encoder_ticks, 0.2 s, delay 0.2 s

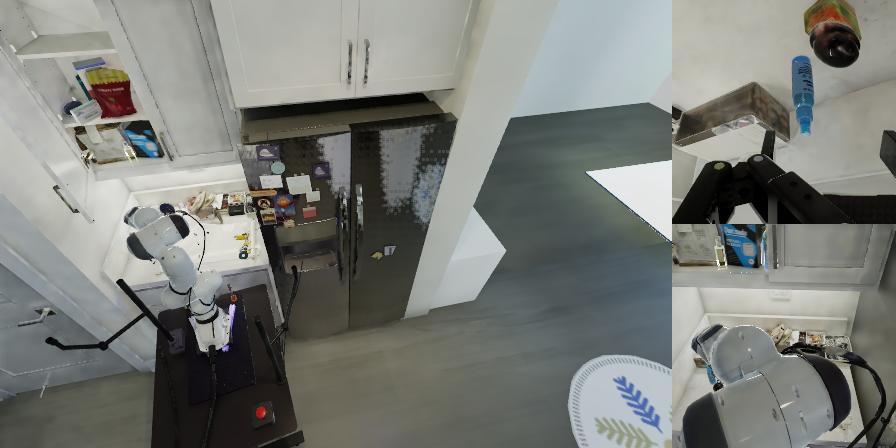R joints 14 -8 8 -143 66 160 -88, 518 218 188, 40 49 -77, -76 64 1, 75. Camera -940 -346 1503, 65 -24 -72, -34 -94 0
2205,1958,2141,419,2803,3867,1046,75

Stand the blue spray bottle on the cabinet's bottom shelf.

2233,2140,2148,549,2917,3901,891,75
